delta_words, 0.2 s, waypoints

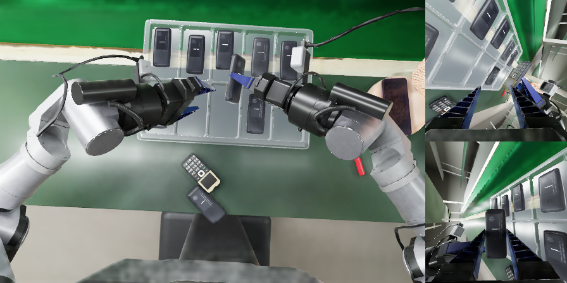R 60 712 185, -69 49 53, 55 83 -5, 47. L -22 715 137, 63 72 28, 55 -67 50, 69. Camera 854, 0 100 5, 100 0 0

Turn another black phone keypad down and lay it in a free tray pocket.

R right 12 down 12 near 13 ccw 1 tipright 7 close 17 L right 1 down 12 near 28 tipnear 5 ccw 1 tipleft 6 open 1
